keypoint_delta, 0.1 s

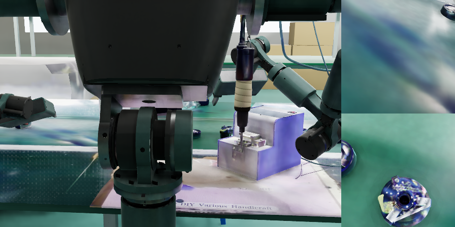R 189 232 1275, -19 67 71, 96 0 26, 86. L -416 277 1219, 7 35 93, 96 -27 3, 86. Camera 366, 0 21 98, 100 0 0

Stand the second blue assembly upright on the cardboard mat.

R509506523508530468506526474 L500500500500500500500500500
